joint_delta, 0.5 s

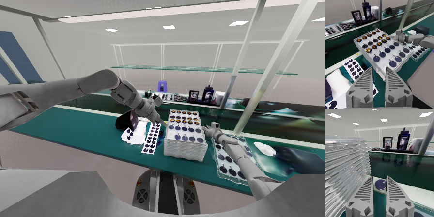R joints -73 -17 7 -59 8 -4 20, 475 -379 33, 92 9 -37, 10 -99 0, 48. L joints 11 63 71 -128 -108 59 26, 245 23 259, 38 -47 -80, -77 -63 0, 47. Base. Camera -236 24 658, 86 1 -51, 1 -100 0

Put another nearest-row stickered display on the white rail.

R376470547204538308500499 L500500500500500500500499 B500500500
